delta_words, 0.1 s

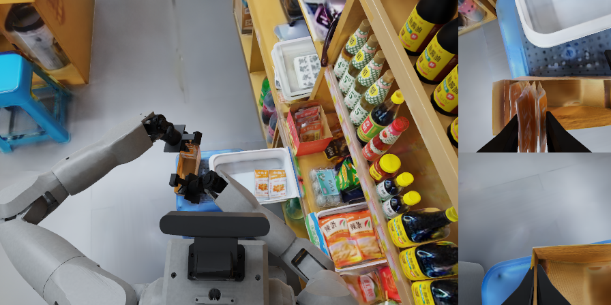R -207 1231 398, -68 73 7, 13 3 99, 3. L -175 1111 534, 37 93 5, -15 12 -98, 24. Camera 1287, -1 91 42, 100 2 0

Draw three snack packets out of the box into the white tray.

R right 0 tipaway 0 close 3 L right 1 up 62 near 6 tipnear 3 close 3
